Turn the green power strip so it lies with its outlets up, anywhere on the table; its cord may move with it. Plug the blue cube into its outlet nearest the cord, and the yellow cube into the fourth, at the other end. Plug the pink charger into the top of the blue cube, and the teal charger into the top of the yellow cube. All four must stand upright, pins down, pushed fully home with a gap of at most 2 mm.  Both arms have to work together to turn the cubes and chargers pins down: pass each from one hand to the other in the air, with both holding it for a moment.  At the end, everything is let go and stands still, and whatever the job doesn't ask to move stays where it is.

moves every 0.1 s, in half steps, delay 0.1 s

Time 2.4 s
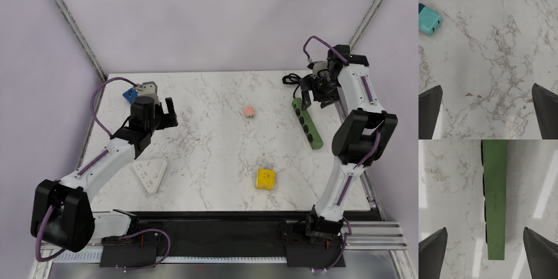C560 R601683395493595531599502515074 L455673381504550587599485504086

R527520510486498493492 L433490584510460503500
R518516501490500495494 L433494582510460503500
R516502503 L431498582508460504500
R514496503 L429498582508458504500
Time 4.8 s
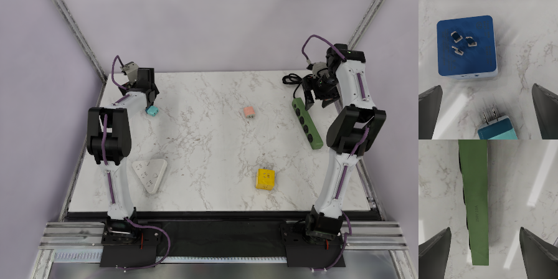C560 R605687397495597524599500517067 L419696424445553564577502564086

L483484509504494500500
L484486507504494500500
L484488507504494502500
L486490505504494502500
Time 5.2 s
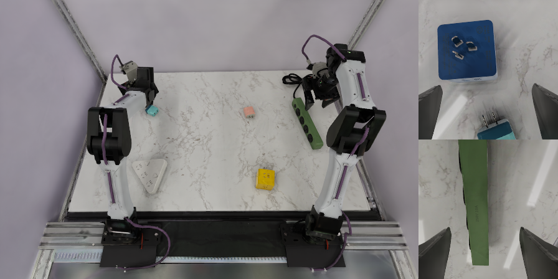C560 R605687397495597524599500517067 L418695425445553565577502564086

L490494503
L496498502
hold
hold
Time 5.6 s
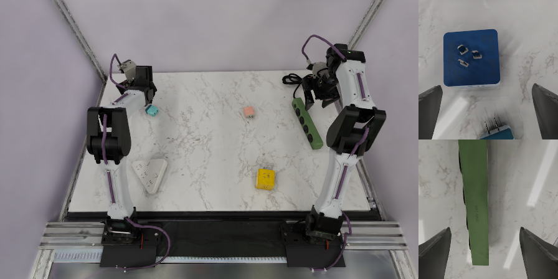C560 R605687397495597524599500517067 L417694425443551564575502566086

hold
hold
R498510508504500500500 L499498490500498498500
R495520514508500498500 L495494480500496498500
R490544507508498498500 L491494475
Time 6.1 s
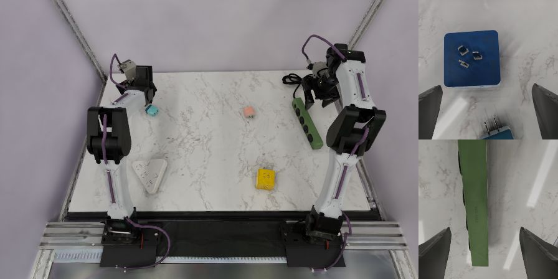C560 R606688398496597525599500517067 L417694425442551564575501566086

R482562497 L490494469498494500500
R482554495506498500500 L485504481
R484532505512498499500 L478506497502496500500
R487510515514498499500 L471516512
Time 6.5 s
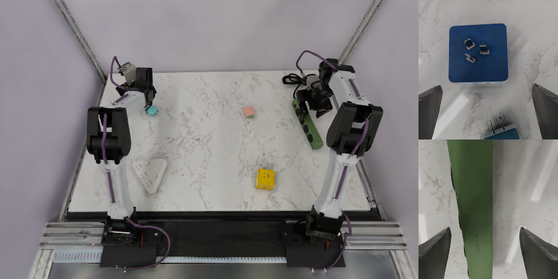C560 R605704395494598519599502517067 L416696423441552562573502568086

R487500515514500499500 L467528520
R489492513510500499500 L472536526
R490492505508500498500 L478530529
R490492501 L486514531504506500500
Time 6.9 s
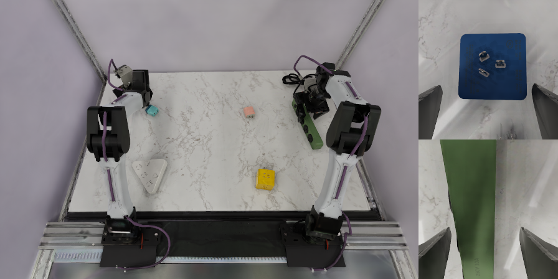C560 R604708398495597523598501517067 L410701424439553559571503571086

R488494497 L490500533506508500500
R490492495 L492494534508508500500
R490492493 L492498528506508498500
R488490491 L497500522504508498500
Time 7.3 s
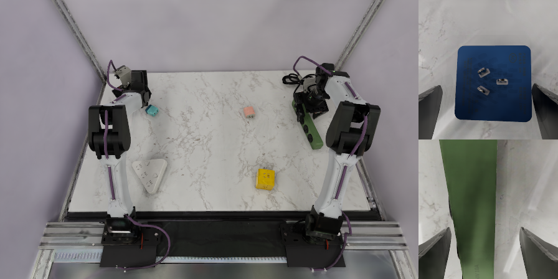C560 R604709398495597524598501518067 L407703427439553559570503571086

R488490491 L497502520504508498500
R490486493 L497502522504508500500
R490484493 L497502524504508500500
R488484493 L499500522504506500500
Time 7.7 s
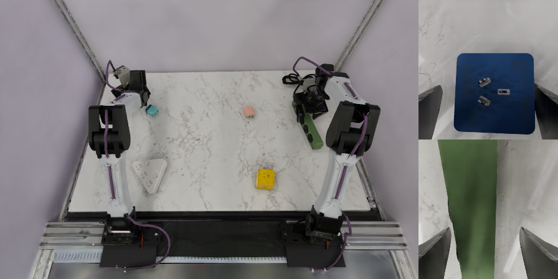C560 R604709398495597524598501518067 L406705428439553559571503571086

R490484491 L501496516504506500500
R490484493 L503492514504506500500
R494480498 L503492512504506500500
R498478502 L503492512504506500500
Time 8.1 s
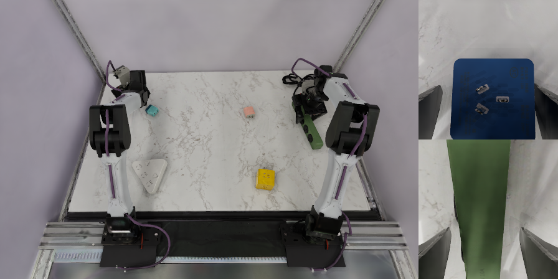C560 R603709397495597523598501518067 L406705429439553559571503571086

R500484502 L503492512504506500500
R500494500 L503492510504506498500
R500504498 L504494508
R500508498 L502496506
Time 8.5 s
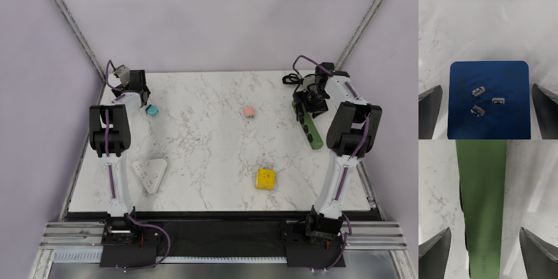C560 R603706398495596526598500518067 L406705430440552561572502570086

R500508498 L500496502
R500508498
R500508498
R500508498
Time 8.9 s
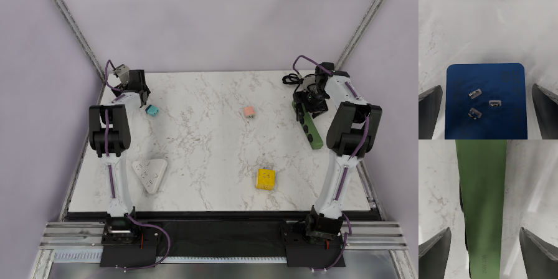C560 R603706398495596526598500518067 L406705431441552562573501569086

R500508498
R500508498
R500508498
R500508498
R500508498
R500508498
R500508498
R500508498
R500506498
R500506498
R500506498
R500506498
R500504498
L500498498500500500460
L500500498498500502460
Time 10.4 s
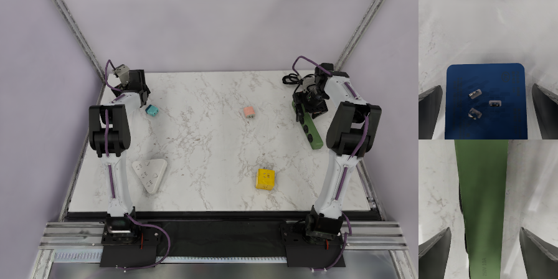C560 R603707398495597525598500518067 L406705431441552562573501569081

L500500498498500502460
L500500498498500500460
L500498498500500500460
L500498498500500500460
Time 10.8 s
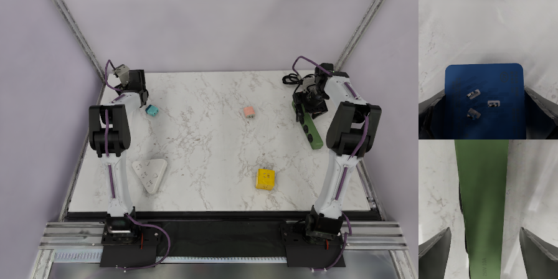C560 R603707397495597525598501518067 L406705431441552562573501569062

hold
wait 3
R500498500498500500460
R500498500498500500460
R500498500498500500460
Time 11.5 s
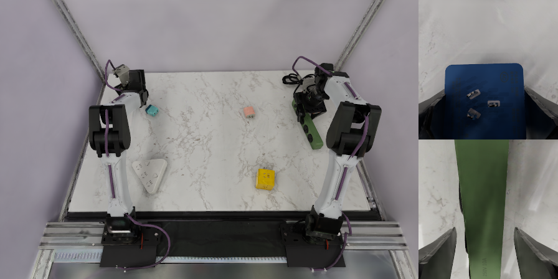C560 R602707397495597525598501518044 L406705431441552562573501569062

R502498502500500500469
R502498502500500500470
R502498502500500500470
hold
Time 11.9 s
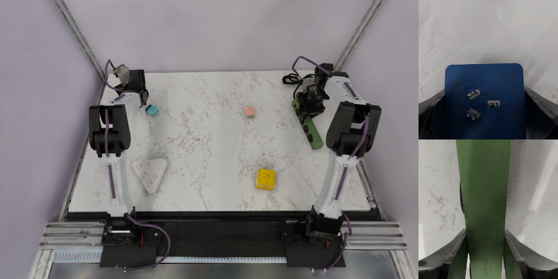C560 R602707397495597524598501518031 L406705431441552562573501569062

hold
hold
hold
hold
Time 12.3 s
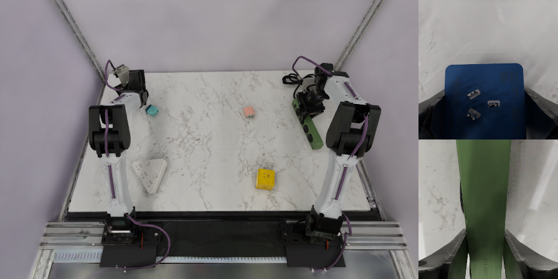C560 R602707397495597524598501518031 L406705431441552562573501569062

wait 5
R494488494496500508490
R491476485491498516490
R487456483490498527490
R483438481494498538490
R480440469495498548490
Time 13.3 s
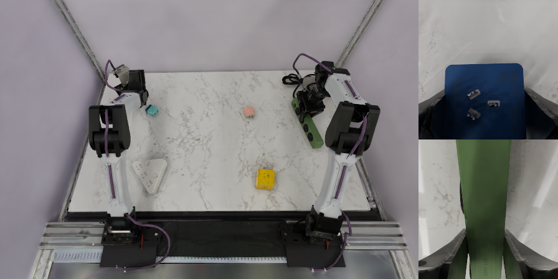C560 R602705397490597521598506518031 L406705431441552562573501569062

R472452456497498552490
R460470436495496556490
R448474427497496558490
R443468419499496560490
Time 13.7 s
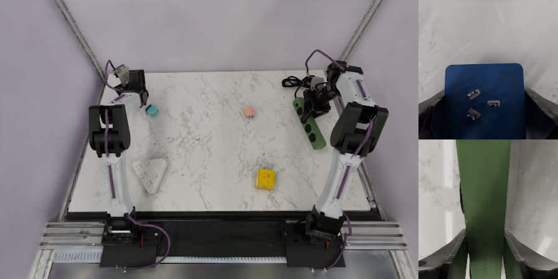C560 R601703392471594517595526515031 L406705431441552562573501569062

R444448425505498560490
R446438431509498559490
R446440429507498560490
R444446425505498560490
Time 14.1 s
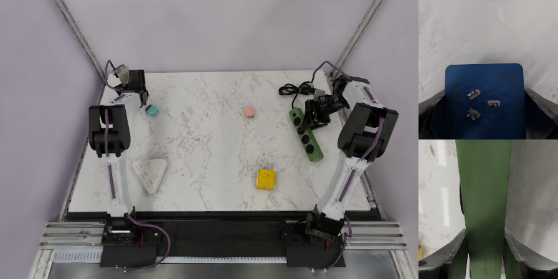C560 R596704380450586513587548513031 L406705431441552562573501569061

R446450427503498558490
R449448439503500550490
R455446449503500544490
R458444456504502540490
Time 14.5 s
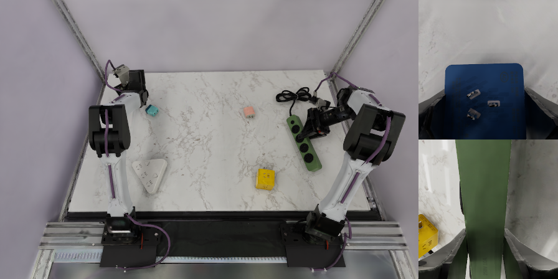C560 R593704371434575510575565513031 L406705431441552562573501569061

R460444458504504536490
R464446458502504534490
R466446462500504532490
R470446472502504526490
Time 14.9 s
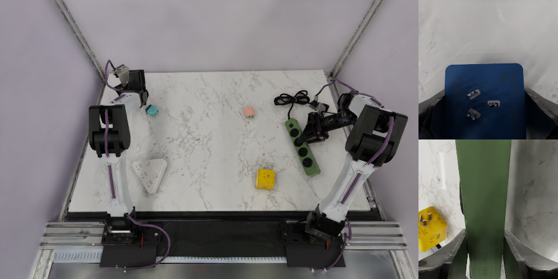C560 R590704366427567510568572513031 L406705431441552562573501569061

R472450472500506526490
R472452468497506524490
R474452466497508526490
R476452471497508524490
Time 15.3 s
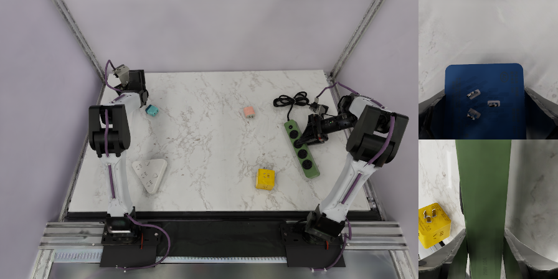C560 R589704365424565509565575513031 L406705431441552562573501569061

R475452475497508522490
R477450481499506520490
R475450483499506518490
R477450483499506518490
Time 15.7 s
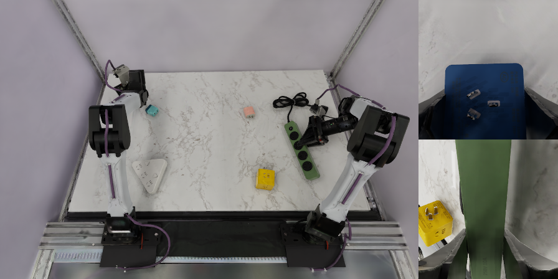C560 R589704363423563509564576512031 L406705431441552562573501569061

R477450483499506518490
R479454487499506516490
R484464491499506512490
R488480497499504510490
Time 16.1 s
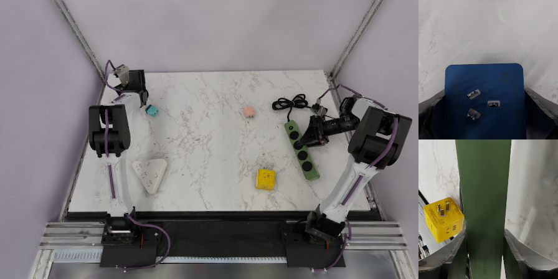C560 R587700361420560510560579511031 L406705431441552562573501569061

R494494500500502506490
hold
R500504504
R502506504
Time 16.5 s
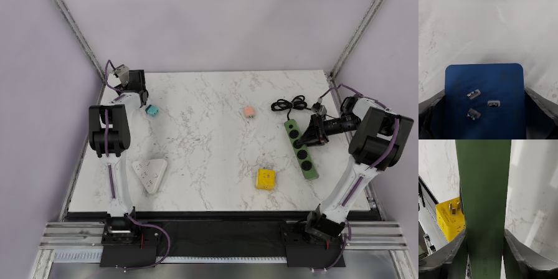C560 R586697361418557511558581510031 L406705431441552562573501569061

R502506502
R502506502
R502506502
R502506502
R502506502
R502506502
R502506502
R502506502
R502506502
R502506502
R502506502
R502504502
R500504500
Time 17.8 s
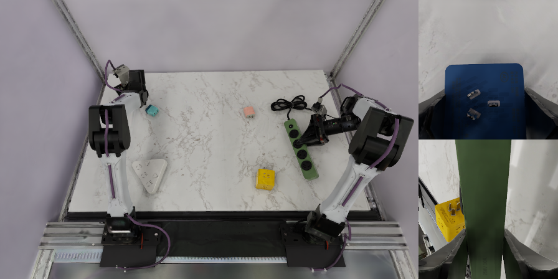C560 R586697361419557511558581511031 L406705431441552562573501569061

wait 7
R502506500
R502510500500500504490
R502522500500500508490
R502530502499500510490
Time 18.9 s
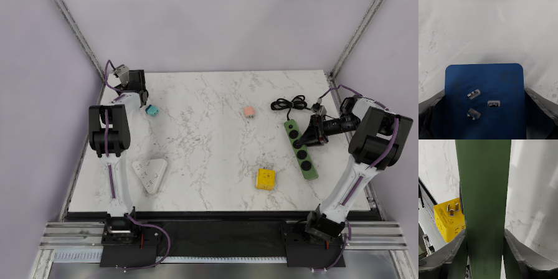C560 R586699361418556510557581510031 L406705431441552562573501569061

R504534502499500514490
R504534504501502514490
R504526506501502514490
R506516508501504510490
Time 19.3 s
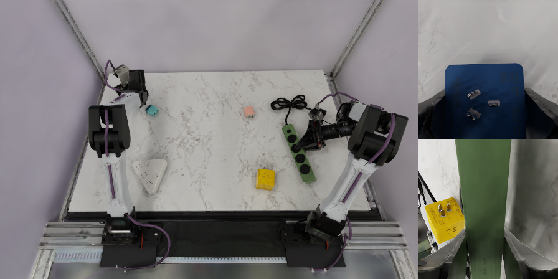C560 R586706360415552508552585508031 L406705431441552562573501569061

R505504510504502506490
R506500506
R512496505502500498490
R518492505502500494490
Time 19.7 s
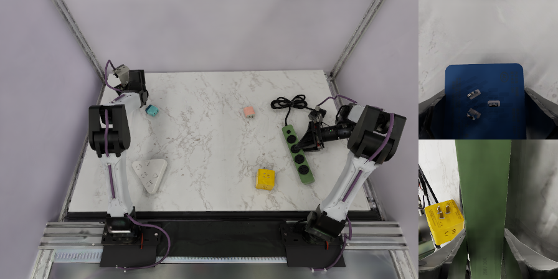C560 R586707361413549509550586508031 L406705431441552562573501569061

R530486508503500486514
R540482508501500478500
R546484509504500464508
R550486507505498452500
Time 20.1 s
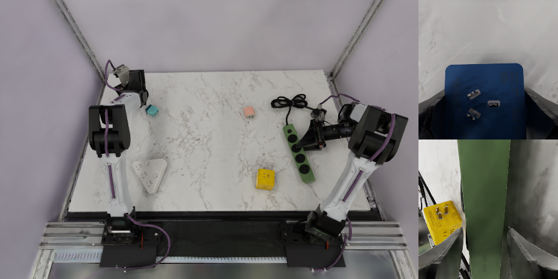C560 R589707362415551511552585508043 L406705431441552562573501569061

R554486507509498440504
R556488509512498435506
R552494507512498431511
R550502507510500430506
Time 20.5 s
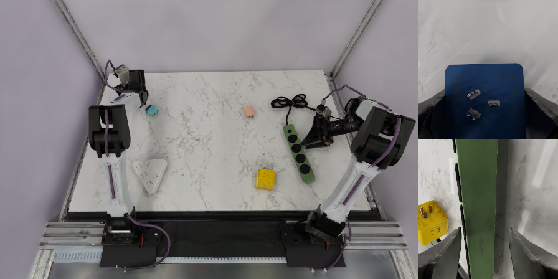C560 R595704363427567514568572511046 L406705431441552562573501569061

R546506509510500430511
R545506513512500429507
R547506517514502429511
R549506519514502427507
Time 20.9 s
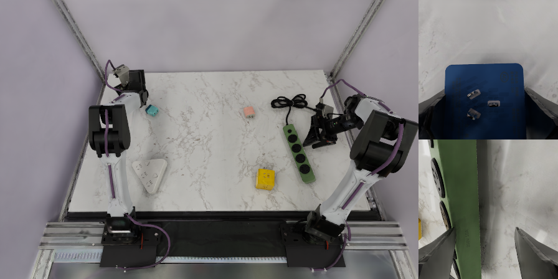C560 R598705363446583515584552514058 L406705431441552562573501569061

R543508519516504429511
R539510516516504433507
R529508512513504447514
R523504511510502459510
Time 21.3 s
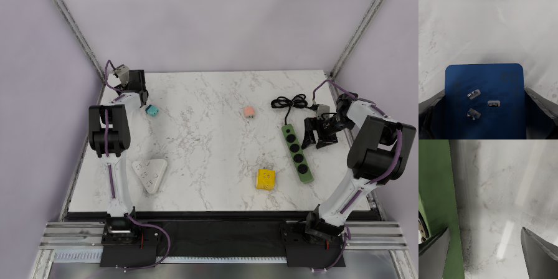C560 R600707362468593517594529517071 L406705431441552562573501569061

R521498513510504469507
R519496511509504477500
R517490511509504480500
R517486513509504482500
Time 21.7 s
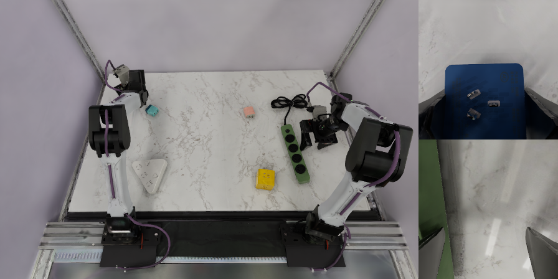C560 R600709362476596518596521518079 L406705431441552562573501569061

R517486513509502484500
R517486515509502484500
R517486515509502484500
R515486513509502486500
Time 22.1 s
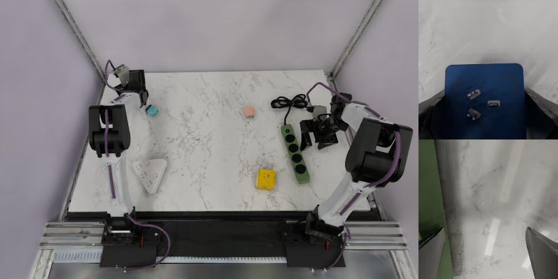C560 R601708362479596519597518517079 L406705431441552562573501569061

R511490511507502490500
R508498504502502494500
R504504500
R500506498
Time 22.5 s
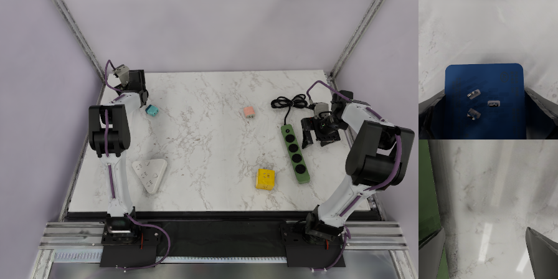C560 R603706364484596522598512517079 L406705431441552562573501569061

R496504498
R496504498
R496504498
R498504498
R498504498
R498504498
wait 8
R496494498
R496486496
R492472504
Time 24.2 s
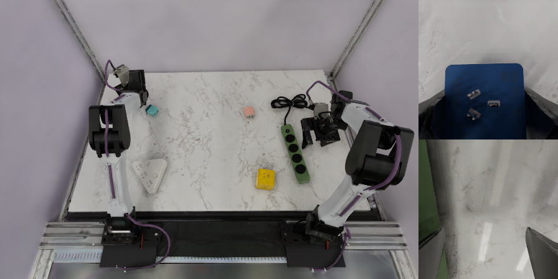C560 R602707364484596522598512517079 L406705431441552562573501569061

R487458513
R474456529
R464460540
R462480538
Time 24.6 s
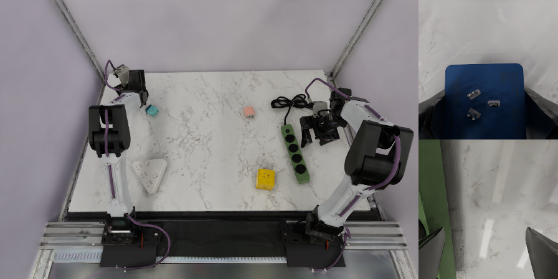C560 R600703365483596521598513518079 L406705431441552562573501569061

R466496530502502498500
R487508521
R503510520504504496500
R515510521506504496500
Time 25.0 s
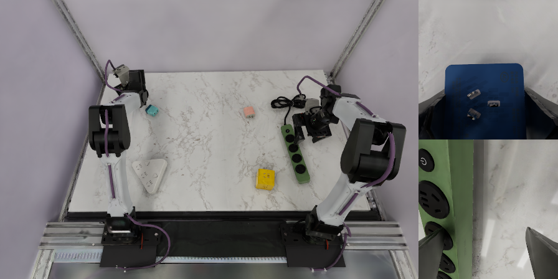C560 R594704367482596519597515518079 L406705431441552562573501569061

R521512517506504496500
R521514513504502496500
R521514511
R522510509
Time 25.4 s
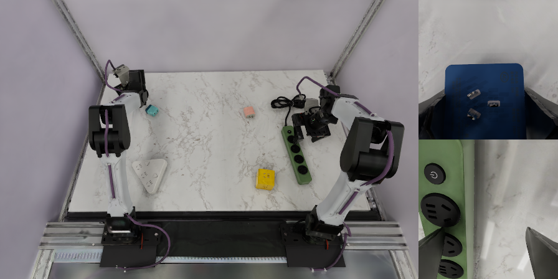C560 R595706369482596520597514518079 L406705431441552562573501569061

R520508507
R518506505
R518506505
R518496501500500496500
R516486499
R516466499
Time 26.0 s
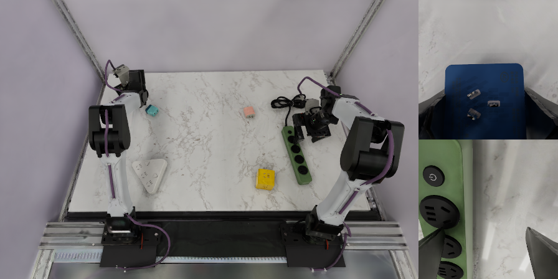C560 R595706368481596520597515517079 L406705431441552562573501569061

R514446499
R514438507502500494500
R515434517506500492500
R513446513508500494500
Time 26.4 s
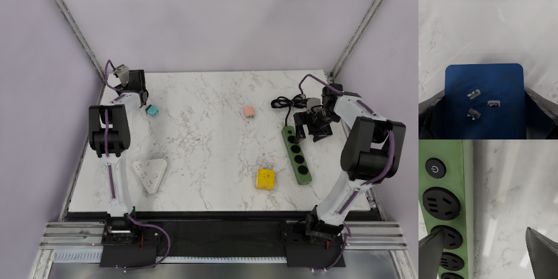C560 R595703368481596519597516517079 L406705431441552562573501569061

R512458507506500494500
R510464505506500494500
R512464507506500494500
R512464509508500494500
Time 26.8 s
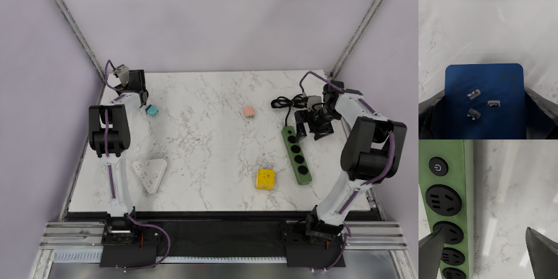C560 R596702368481597518597516517079 L406705431441552562573501569061

R512464509508500494500
R512468509508500494500
R510474507508500496500
R506484504
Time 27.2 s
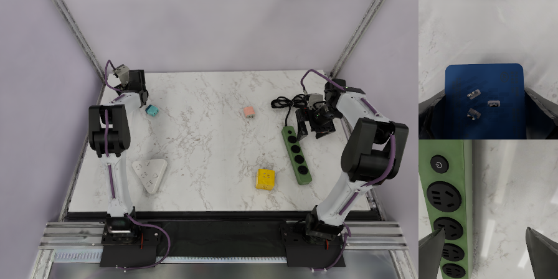C560 R596699369483596520597514518079 L406705431441552562573501569061

R502496500
hold
R498506500
R498506500
R498504500
R498506500
R498506500
R498504500
R498504500
R498504500
R500504500
R500504500
R498504500
R498504500
R500504500
R500504500
R492490500498500502500 L500492498496500500490
R486474499500498506500 L500484494
R459462508503494512500 L506464492496500496490
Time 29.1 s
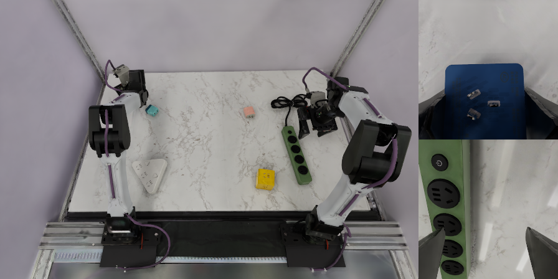C560 R597697369484596522598513518079 L406705430441552562573501569061

R433450514509492521500 L513444491498500492490
R421450517513490525500 L516432495503500490490
R403454518514488529500 L530426496509502480490
R399452520518488529500 L542430494516502473490
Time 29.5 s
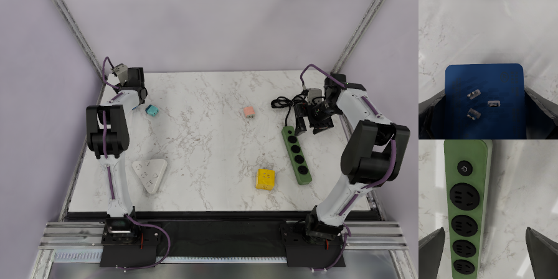C560 R591694371477594523596518522079 L407701428442556559572503569061

R394450524522488531500 L553442487516504467490
R415456523521490525500 L547462489512504471490
R413460519518490527500 L551484479508504470490
R411468517516490529500 L556500471504506468490
